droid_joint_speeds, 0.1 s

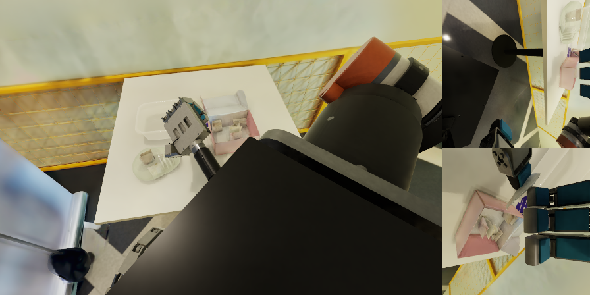R joints 108 -95 30 101 98 82 26, 488 -369 135, 0 -64 -77, -58 63 -52, 0, tips -98 -73 130, -82 -84 114, -50 -87 92, -26 -103 87. L joints -69 -85 -43 86 -143 -45 -35, 213 1 73, -7 -47 -88, 78 -57 25, 143, tips -105 37 147, -156 203 128, -126 220 127, -95 236 126. Torso joints 497. Base. Head -52 53. Camera 104 -52 690, 38 -47 -80, -79 -62 -1

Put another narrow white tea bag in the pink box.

[-0.10, -0.06, 0.01, -0.09, -0.50, 0.38, 0.56, 1.00, 0.000, 0.000, 0.000, 0.000, 0.000, 0.000, 0.000, 0.000, 0.000, 0.000, 0.000, 0.000, 0.00, 0.00, 0.00, 0.00, 0.00, 0.00, 0.00, 0.01, 0.000, 0.000, 0.000, 0.000, 0.000, 0.000, 0.000, 0.000, 0.000, 0.000, 0.000, 0.000, 0.000, 0.000, 0.000, 0.00, 0.00, 0.00]
